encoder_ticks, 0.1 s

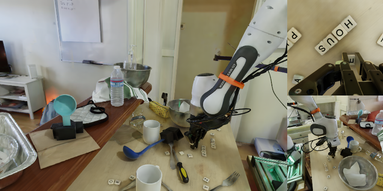R joints -15 4 -10 -157 1 161 17, 361 -165 18, 0 0 -100, 68 74 0, 17. Camera 402 592 527, 26 -90 -35, -96 -29 4
1881,2089,1940,266,2062,3876,2238,17

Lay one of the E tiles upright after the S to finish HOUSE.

1876,1990,1926,266,2020,3779,2133,7
